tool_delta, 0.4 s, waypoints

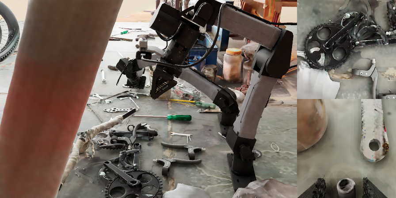R -51 598 1630, 21 65 73, 96 -1 -26, 37. L 21 297 798, -47 88 4, 10 1 100, 94. Camera 612, 0 38 92, 100 0 0

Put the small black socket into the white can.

R501501498499499499463 L500500500
